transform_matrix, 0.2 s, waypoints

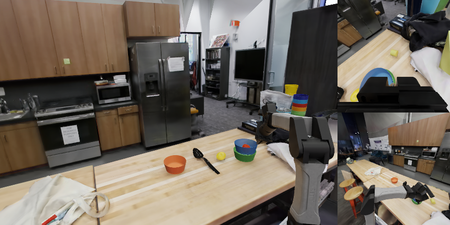R 390 -256 100, 64 -40 -66, -67 -71 -22, 0. Camera -213 547 572, 87 -41 -29, -44 -90 -6
matrix: 0.382 -0.670 0.637 0.390 -0.583 -0.709 -0.397 -0.256 0.717 -0.220 -0.661 0.100; gripper: 0.000

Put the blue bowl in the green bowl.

matrix: 0.379 -0.647 0.661 0.394 -0.572 -0.726 -0.383 -0.257 0.727 -0.233 -0.645 0.083
